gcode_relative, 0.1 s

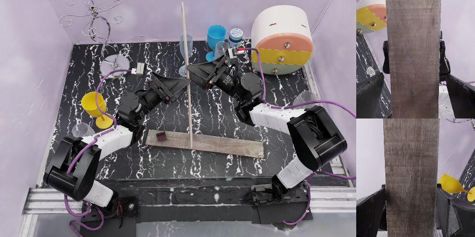R 358 -18 301, 62 74 25, 39 -1 -92, 69. L 318 7 284, 57 -79 23, -39 -1 92, 90. Camera -174 47 962, 47 -1 -88, -8 -100 -3

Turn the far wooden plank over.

T1 G91 G1 X0.0 Y0.0 Z0.0 A0.0 B0.0 C0.0 S49.8
T2 G91 G1 X0.0 Y0.0 Z0.0 A0.0 B0.0 C0.0 S85.7
